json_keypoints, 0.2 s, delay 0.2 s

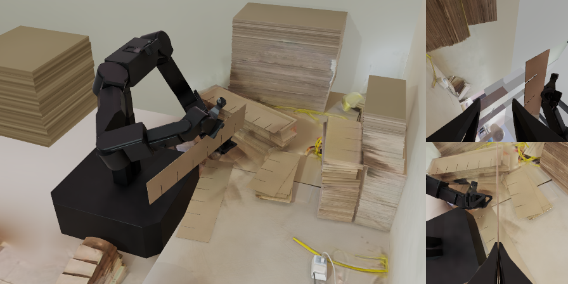R 457 -232 393, 14 73 -67, 91 -36 -20, 1. L 452 -2 188, 75 -45 49, -56 -4 83, 39. Camera 908 -1529 1274, -28 78 -56, 94 34 0
{"right": {"points": [440.4, -320.2, 473.4, 447.3, -228.7, 395.4, 466.6, -236.2, 391.1]}, "left": {"points": [361.5, 51.4, 129.6, 434.9, -3.7, 212.3, 468.1, -1.1, 163.6]}}

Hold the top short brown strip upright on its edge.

{"right": {"points": [463.4, -381.3, 468.6, 482.1, -298.8, 382.9, 499.2, -308.5, 379.6]}, "left": {"points": [363.2, -17.8, 117.9, 474.1, -54.0, 158.8, 481.2, -49.7, 99.6]}}
